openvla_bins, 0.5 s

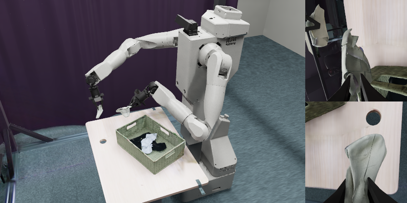R -359 46 1925, 25 92 30, -93 32 -20, 26. L -152 34 1912, -76 61 21, 62 59 52, 13. Camera 1302, 0 -83 -56

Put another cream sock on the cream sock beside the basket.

128 128 128 128 128 128 0 110 156 163 107 96 115 0
